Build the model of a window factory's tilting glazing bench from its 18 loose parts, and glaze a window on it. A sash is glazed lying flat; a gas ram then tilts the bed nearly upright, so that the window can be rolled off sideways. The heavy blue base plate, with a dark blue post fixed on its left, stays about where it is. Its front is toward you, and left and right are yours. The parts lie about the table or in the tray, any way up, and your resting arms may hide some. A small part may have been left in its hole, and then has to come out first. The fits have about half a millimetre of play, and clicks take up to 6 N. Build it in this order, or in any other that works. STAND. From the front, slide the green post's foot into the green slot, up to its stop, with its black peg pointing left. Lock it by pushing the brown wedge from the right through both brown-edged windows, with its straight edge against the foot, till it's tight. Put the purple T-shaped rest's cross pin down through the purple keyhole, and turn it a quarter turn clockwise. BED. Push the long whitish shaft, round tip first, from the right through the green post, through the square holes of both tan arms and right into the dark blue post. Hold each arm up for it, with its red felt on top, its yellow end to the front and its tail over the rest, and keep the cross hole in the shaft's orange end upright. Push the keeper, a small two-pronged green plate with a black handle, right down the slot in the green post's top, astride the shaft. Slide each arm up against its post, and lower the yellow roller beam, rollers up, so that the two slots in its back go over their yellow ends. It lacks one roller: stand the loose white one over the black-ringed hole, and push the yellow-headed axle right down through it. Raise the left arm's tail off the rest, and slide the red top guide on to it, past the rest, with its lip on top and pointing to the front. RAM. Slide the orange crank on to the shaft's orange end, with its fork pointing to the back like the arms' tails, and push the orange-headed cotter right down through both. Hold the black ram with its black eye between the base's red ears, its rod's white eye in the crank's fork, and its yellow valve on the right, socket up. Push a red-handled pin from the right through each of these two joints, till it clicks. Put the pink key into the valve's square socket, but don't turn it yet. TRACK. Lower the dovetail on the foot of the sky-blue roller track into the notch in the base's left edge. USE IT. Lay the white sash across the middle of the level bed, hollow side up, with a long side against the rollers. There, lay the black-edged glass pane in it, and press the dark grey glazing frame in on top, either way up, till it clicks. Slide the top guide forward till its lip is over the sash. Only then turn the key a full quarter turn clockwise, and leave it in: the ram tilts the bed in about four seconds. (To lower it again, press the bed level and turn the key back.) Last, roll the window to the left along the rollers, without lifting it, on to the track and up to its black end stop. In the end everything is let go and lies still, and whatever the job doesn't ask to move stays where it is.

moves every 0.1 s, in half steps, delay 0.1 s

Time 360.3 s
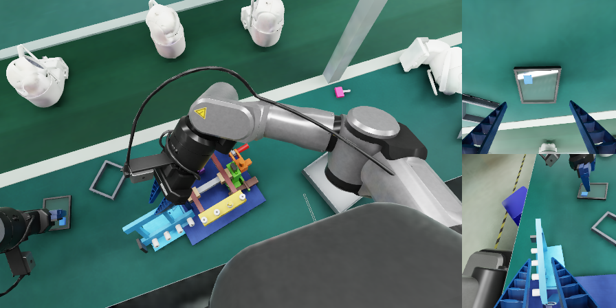C570 R460678281449569448450526582029e556622296 L383708281497596527401500486091e416635203

hold
hold
hold
hold
hold
hold
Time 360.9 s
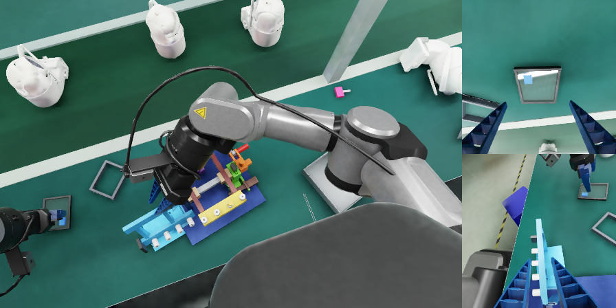C570 R460678281449568447449526582029e557623296 L383708281497596527401500486091e416635203

R505498505496502501500e508504500
R523494516488510509500e538520496
R550490534479520518500e580540490
R578490553474528523500e612552479
R600492566476532523500e625552463
R618496568481534522500e630544452
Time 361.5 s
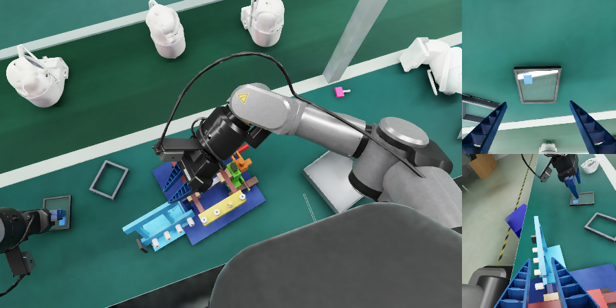C570 R471675289434553447457530585029e572629293 L383708281497596527401500486091e416635203

R619500560488532518500e623530448
R606504547493526511500e599516453
R569502528497516505500e561506467
R530502511497508503500e526502485
R508500502
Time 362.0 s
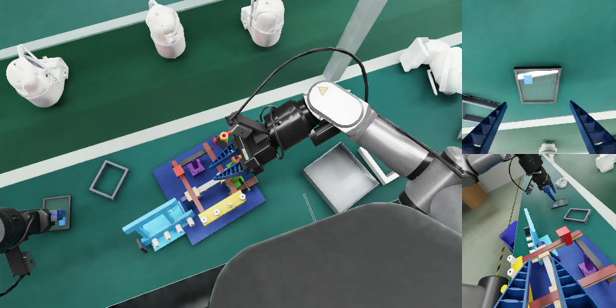C570 R493674300418540459471532590029e596635284 L383708281497596527401500486091e416635203

hold
hold
hold
R504504507500502500500e503502497
R514506530499512504500e509508488
R532512559500526510500e519516472
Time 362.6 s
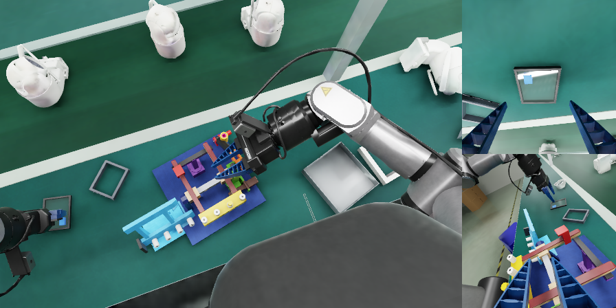C570 R494674302417539461472532591029e597635282 L383708281497596527401500486091e416635203

R556524587501538515500e531524456
R588538607501550513500e536526443
R627554618502560511500e543526428
R672572616504568507500e548524417
R718588604504574499500e550518407
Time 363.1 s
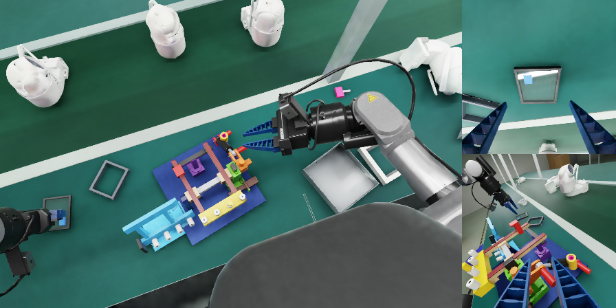C570 R516683327405530498507527596029e605640270 L383708281497596527401500486091e416635203

R759596578505576489500e549510403
R788596544506576481500e548502400
R800588506505574477500e543494401
R796574472502566472500e538488408
R773556446500558471500e531482419
